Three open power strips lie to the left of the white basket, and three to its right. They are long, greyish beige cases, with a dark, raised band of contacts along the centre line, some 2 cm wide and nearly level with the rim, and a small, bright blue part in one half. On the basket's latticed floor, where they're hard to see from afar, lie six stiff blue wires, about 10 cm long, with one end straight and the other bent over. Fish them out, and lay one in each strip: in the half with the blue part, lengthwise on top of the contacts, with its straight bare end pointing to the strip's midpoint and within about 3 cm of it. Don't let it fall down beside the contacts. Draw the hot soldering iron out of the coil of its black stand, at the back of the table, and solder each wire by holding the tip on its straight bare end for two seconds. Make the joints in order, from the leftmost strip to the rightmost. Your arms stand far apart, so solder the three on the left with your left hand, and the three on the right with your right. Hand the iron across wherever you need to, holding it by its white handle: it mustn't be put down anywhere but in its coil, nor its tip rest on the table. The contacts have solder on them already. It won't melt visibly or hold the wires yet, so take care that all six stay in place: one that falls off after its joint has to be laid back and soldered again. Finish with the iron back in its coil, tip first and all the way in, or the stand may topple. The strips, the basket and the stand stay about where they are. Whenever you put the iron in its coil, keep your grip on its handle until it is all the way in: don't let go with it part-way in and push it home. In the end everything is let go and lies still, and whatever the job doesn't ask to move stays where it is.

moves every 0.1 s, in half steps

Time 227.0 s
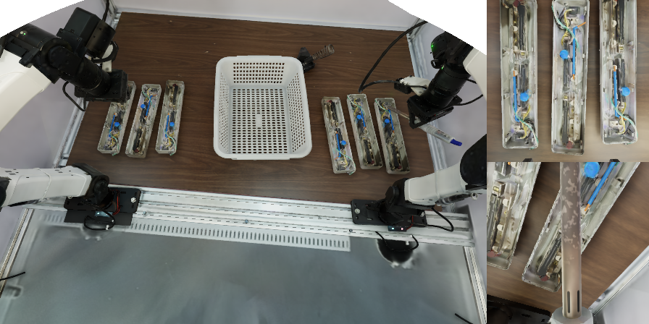C566 R615663349514598487590493544023 L423648357500593536600503494044

R469476587514466497490
R466478590516464497490
R464480594520464496490
R466482592520466496490
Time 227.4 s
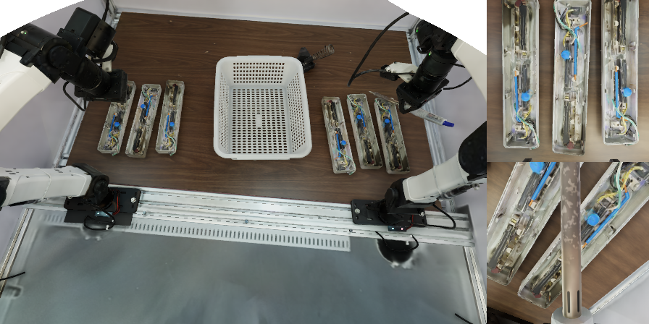C566 R608660358516599494581491558023 L423648357499593536600503494044

R463484598522464496490
R461484601522462496490
R463486596522464496490
R459488599523464494490
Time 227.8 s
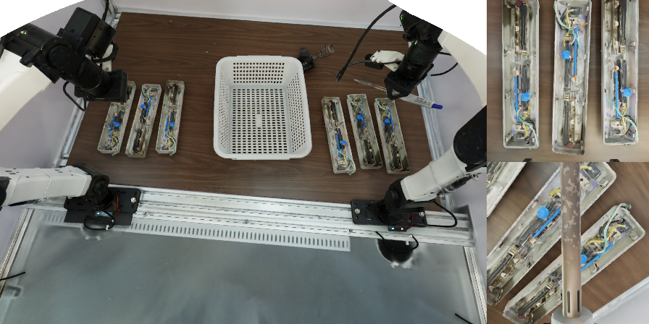C566 R601658369516599503569487571023 L423648357499593536600503494044

R456490602525462493490
R459490597523464494490
R454490602526464495490
R452488604526462495490
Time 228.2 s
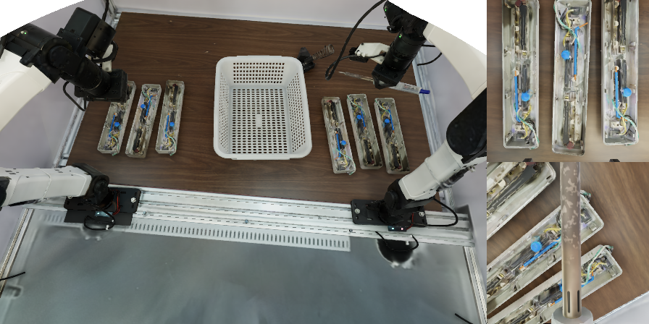C566 R593657378515598512556481581023 L423648357499593536600503494044

R453488600526464495490
R448488603528462495490
R448488603528462495490
R451488600528464495490
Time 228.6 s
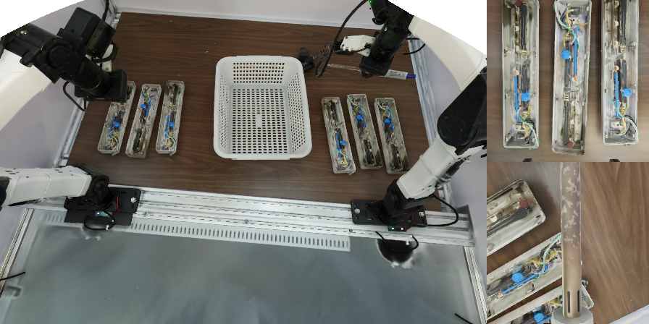C566 R585657387513597521541475588023 L423648357499593536600503494044

R454486596526468495490
R461488586524472496490
R467486577522476496490
R472486570520480496490
